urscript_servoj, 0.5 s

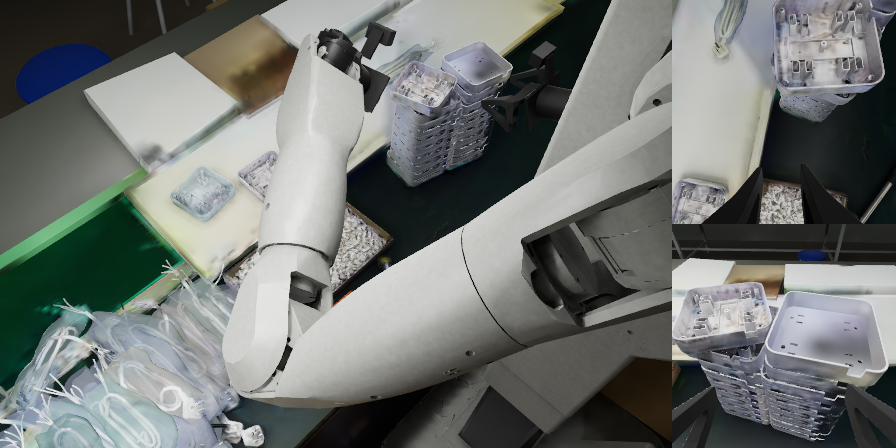R joints 45 -3 -3 133 -4 -19 1, 361 -241 240, 94 1 -35, 1 -100 0, 89. L joints 33 35 -51 -107 7 54 50, 509 -33 266, 12 -59 -80, -98 -18 -2, 26. Camera -11 562 980, 41 -40 -82, -70 -71 0
servoj([0.7793, -0.0498, -0.0532, 2.3281, -0.0682, -0.3358, 0.0228]) # right
rq_move(3) # right
servoj([0.5707, 0.6054, -0.8859, -1.8717, 0.1213, 0.9339, 0.8716]) # left
rq_move(183) # left

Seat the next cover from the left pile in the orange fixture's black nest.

servoj([0.7773, -0.0484, -0.0480, 2.3300, -0.0645, -0.3395, 0.0197]) # right
servoj([1.0465, 0.5338, -1.4806, -1.8983, 0.9431, 0.9490, 0.1075]) # left
rq_move(181) # left
